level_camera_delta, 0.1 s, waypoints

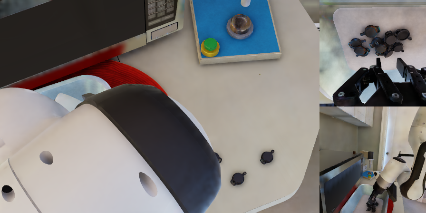R -194 905 393, -15 90 42, -94 0 -35, 37. Camera 954, 0 88 47, 100 0 0

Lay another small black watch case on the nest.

R500495506503503501501
